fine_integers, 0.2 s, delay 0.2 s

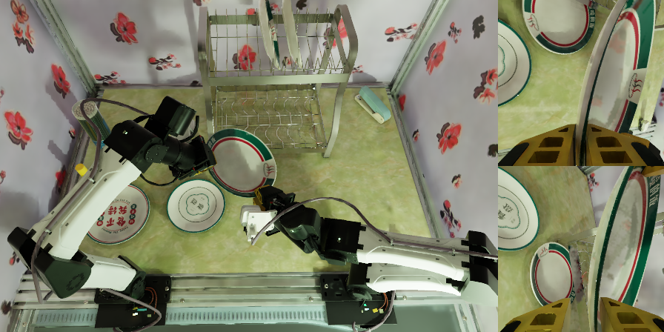R 180 -33 214, 73 58 -35, 52 -14 84, 19. L 237 87 273, 28 -47 -84, 20 -82 53, 6. Camera -171 0 951, 51 -1 -86, -1 -100 1
18017,-3250,21431,14903,18729,16118,1860,23715,8742,27280,25644,3597,2937,632

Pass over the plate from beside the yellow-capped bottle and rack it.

18434,-2852,21791,14614,18637,16311,1480,23719,8741,27281,25638,3591,2941,0
